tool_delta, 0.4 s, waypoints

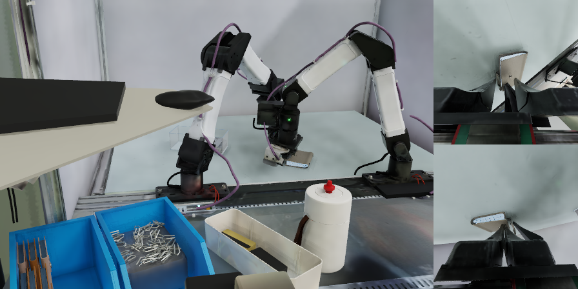R 236 502 1264, 2 95 31, -87 -14 47, 0. L 243 496 1307, 50 87 1, 83 -47 -31, 42. Camera 534, 0 35 94, 100 0 0

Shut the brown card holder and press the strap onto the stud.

R505493511504502499500 L503510500496501500499
